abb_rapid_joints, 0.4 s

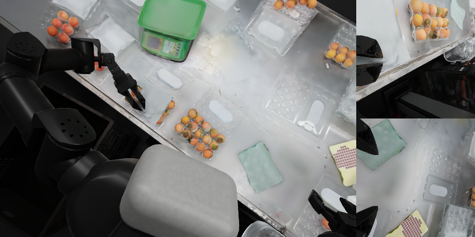R joints 8 -37 -27 -132 31 80 90, 377 -437 237, 52 24 -82, 40 -92 -1, 92. L joints -39 79 -87 -79 27 -45 -57, 221 305 74, -22 -75 -63, -96 29 -1, 8. Camera 146 31 1002, 15 12 -98, 63 -78 0
T_ROB_R: MoveAbsJ [7.6,-37.2,-26.7,-132.4,31.0,79.7,90.4], vmax, fine, tool0;
T_ROB_R: g_MoveTo 92.4;
T_ROB_L: MoveAbsJ [-38.8,78.8,-86.8,-79.1,27.5,-44.9,-56.7], vmax, fine, tool0;
T_ROB_L: g_MoveTo 8.1;

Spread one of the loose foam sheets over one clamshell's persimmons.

T_ROB_L: MoveAbsJ [-39.4,80.4,-86.6,-81.5,27.7,-43.6,-57.0], vmax, fine, tool0;
T_ROB_L: g_MoveTo 51.5;
